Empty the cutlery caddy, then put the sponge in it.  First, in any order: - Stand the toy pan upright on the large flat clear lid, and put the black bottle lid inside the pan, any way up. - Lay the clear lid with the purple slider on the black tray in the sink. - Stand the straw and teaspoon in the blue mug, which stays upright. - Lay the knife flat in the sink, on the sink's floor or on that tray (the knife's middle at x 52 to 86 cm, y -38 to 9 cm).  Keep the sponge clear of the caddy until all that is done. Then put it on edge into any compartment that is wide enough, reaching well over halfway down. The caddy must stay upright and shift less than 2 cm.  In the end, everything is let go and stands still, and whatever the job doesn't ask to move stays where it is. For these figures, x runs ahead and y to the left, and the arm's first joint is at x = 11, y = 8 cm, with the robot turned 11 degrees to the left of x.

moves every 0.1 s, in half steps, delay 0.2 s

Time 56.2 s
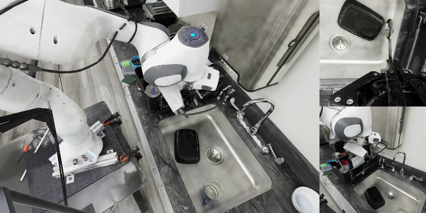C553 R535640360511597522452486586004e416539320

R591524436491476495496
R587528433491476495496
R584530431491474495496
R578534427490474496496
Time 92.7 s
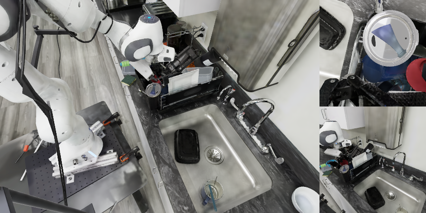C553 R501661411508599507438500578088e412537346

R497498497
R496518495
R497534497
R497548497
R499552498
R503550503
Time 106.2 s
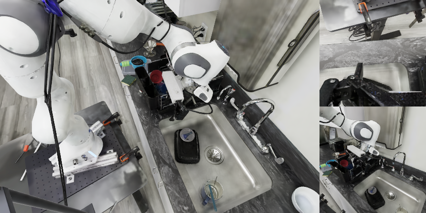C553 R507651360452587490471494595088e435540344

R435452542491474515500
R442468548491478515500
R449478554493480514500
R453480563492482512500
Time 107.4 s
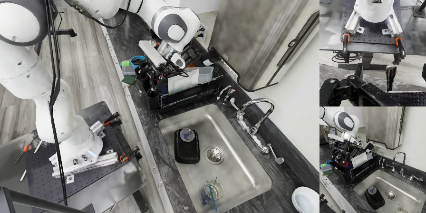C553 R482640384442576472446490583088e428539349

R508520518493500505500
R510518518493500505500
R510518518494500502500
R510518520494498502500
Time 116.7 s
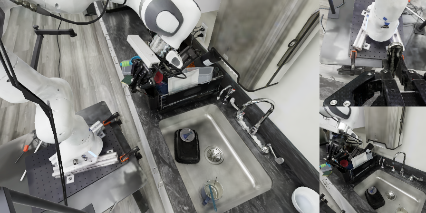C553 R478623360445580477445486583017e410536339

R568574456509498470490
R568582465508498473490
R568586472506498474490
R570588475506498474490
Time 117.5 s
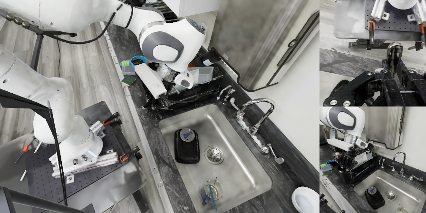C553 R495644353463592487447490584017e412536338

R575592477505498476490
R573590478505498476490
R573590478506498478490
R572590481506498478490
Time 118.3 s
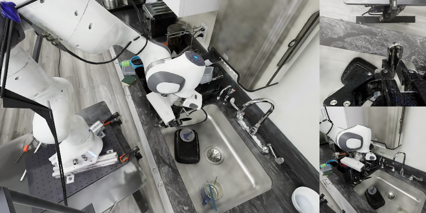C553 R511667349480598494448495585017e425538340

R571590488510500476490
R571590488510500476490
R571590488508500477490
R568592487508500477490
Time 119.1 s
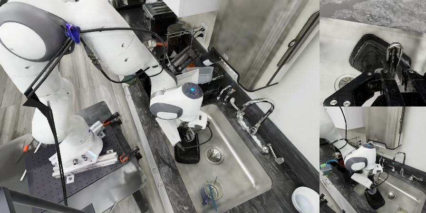C553 R528694347500600505451496587017e448545343

R540604492505498476490
R534606492505498476490
R527606491505500476490
R525604492503500477490
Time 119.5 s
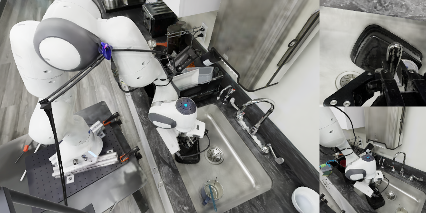C553 R531708347510599510452496588017e460552340

R522578491501500482490
R523570493500498485490
R522562495499498487490
R521558498498498490490
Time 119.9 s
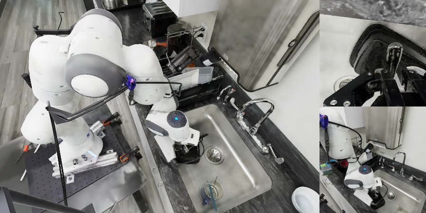C553 R532720346517598512453497588017e470561333

R518554497498496490490
R518548497496496491490
R518540497496496491490
R517534495496496491490
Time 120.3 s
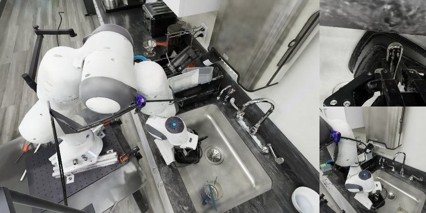C553 R532726346518598513454497589017e475566329

R516528496496494491490
R516526496497494493490
R513526495497494493490
R515526494495494493490
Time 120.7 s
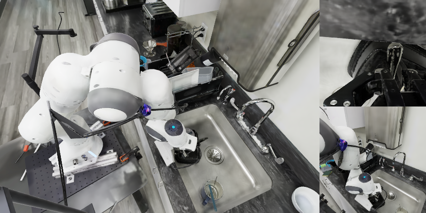C553 R533730346519597513455497589017e477570327

R513520495495494493490
R513514495495494493490
R513510495494492492490
R512508493494492492490
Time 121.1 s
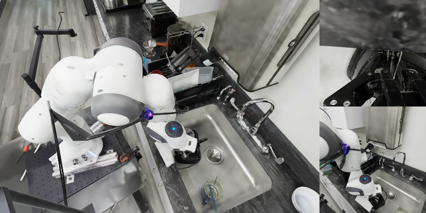C553 R533732346518597514455496589017e479572326

R510508494494492492490
R510508494495494493490
R507508495496496495490
R505506496
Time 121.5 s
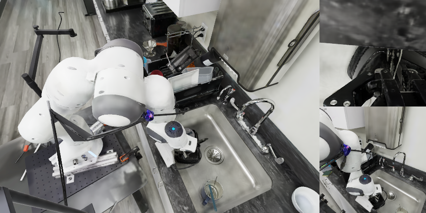C553 R534732346520597513454498589017e479573326

R503502497
hold
hold
hold
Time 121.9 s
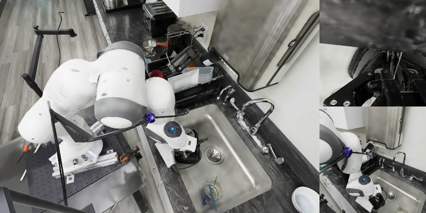C553 R534733346521597512453499588017e480574325

hold
hold
hold
hold
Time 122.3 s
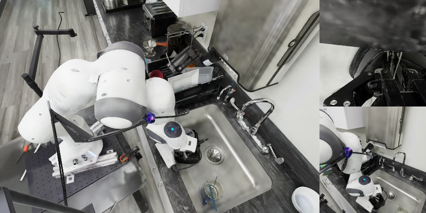C553 R534733345522597512453500588017e480574325

R499498503500500500540
R498498501500500500540
R498496501500500500540
R498496501500500500540
R495454504500500500540
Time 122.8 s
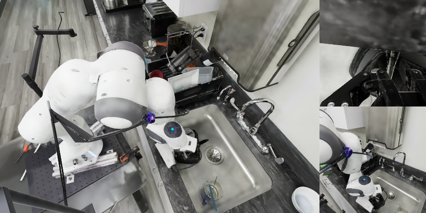C553 R534733346522597512453500588035e480574325

R492410508500500500540
R477382518495486504535
R458366530494472511526
R439366541489462515517
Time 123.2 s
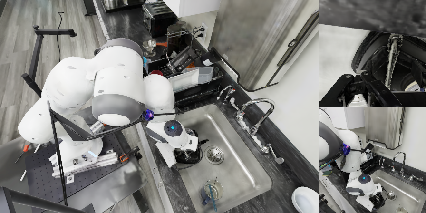C553 R536725346522597511449502586075e474566330

R426370546485454517509
R418378547485450517500
R413384547486450519500
R413388545486454519500
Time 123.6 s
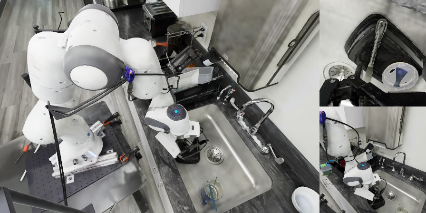C553 R531710353515598509431504573088e462554340

R413392541484454520500
R416402537485458517500
R419410534487462516500
R420418531486464514500
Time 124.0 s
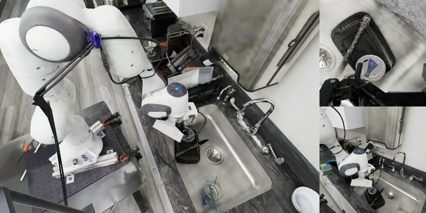C553 R520693362504600503412502548088e443543345

R422424530486464514500
R424430530482462510500
R424434531478460505500
R425438529473460498500
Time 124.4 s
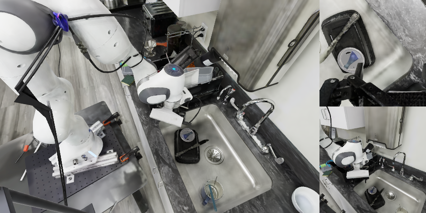C553 R512683368499600496404500528088e430539344

R425442527469460493500
R424444525468462490500
R425446523467462488500
R426448520466462486500
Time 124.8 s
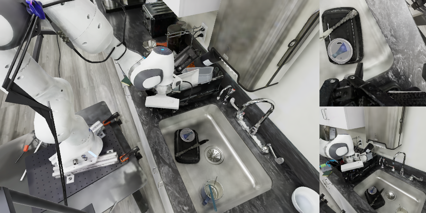C553 R504676373504599484400505507088e419537344

R425450518466462486500
R427452517465462484500
R427454517465462484500
R429456517464462482500
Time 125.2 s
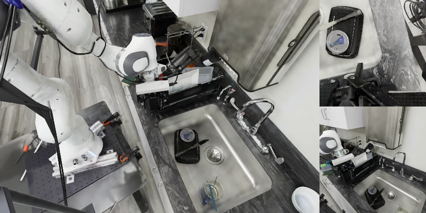C553 R494670379515595471402510483088e407537342

R432458518466464482500
R434464519466462482500
R439468521466462482500
R444474521466462482500
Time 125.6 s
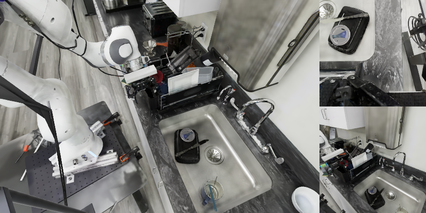C553 R484665385530588462410513459088e398538340

R447480524466462482500
R451486527467462483500
R452492531469460483500
R455502538475458487500
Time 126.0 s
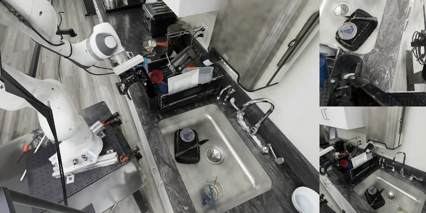C553 R475663391546578458423511437088e393539339

R455512543480456489500
R456522546484454492500
R458532550485452495500
R460544556488450496500
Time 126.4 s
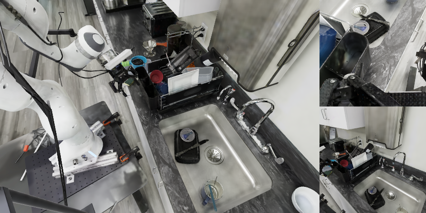C553 R469663398561570463442507419088e392539339

R462552559488448498500
R463560563488450498500
R462566566489450500500e566492566
R461572568489450500500
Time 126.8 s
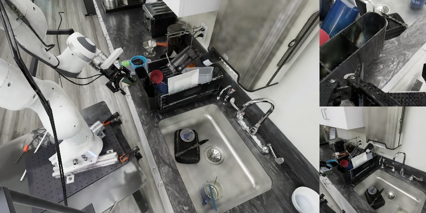C553 R464667407572566477468502405088e394539343

R462574570490452502500
R457574574491452504500
R457574579491454504500
R461570579493454505500
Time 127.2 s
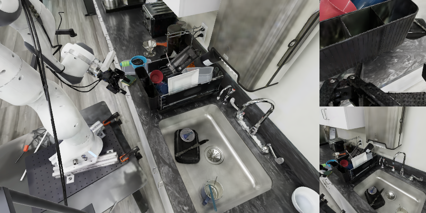C553 R459676416578562495497496400088e403538351

R465566577495454504500
R469562576499454503500
R470558573503454503500
R472556572506454504500
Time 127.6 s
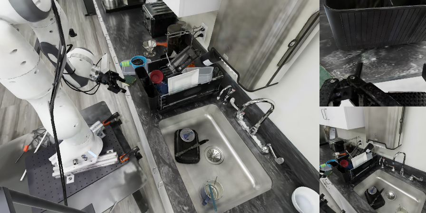C553 R453684427576563515526492404088e414539361

R473554572509456505500
R475552571509456505500
R475552571509456505500
R485540552506472504500
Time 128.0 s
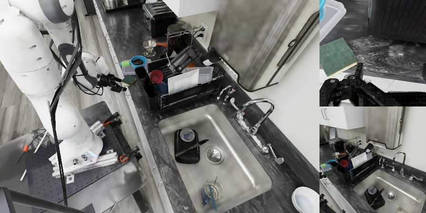C553 R448691437568563537553494415088e423543368

R486536549506474504500
R486532549508476503500
R486528549509474505500
R494524537506484504500
